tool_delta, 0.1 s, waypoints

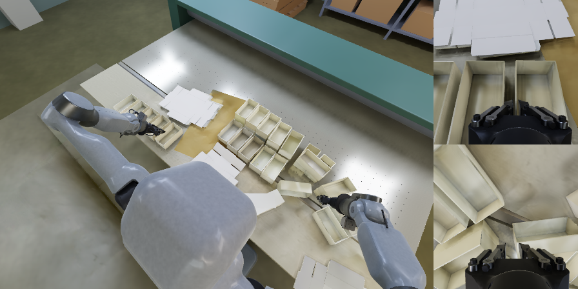R 487 965 287, -1 90 43, -97 -10 20, 24. L -325 1050 727, 38 82 43, 78 -3 -63, 11. Camera 1092, 0 86 52, 100 0 0

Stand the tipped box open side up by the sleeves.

R508502516501499488501 L498501501499500500502
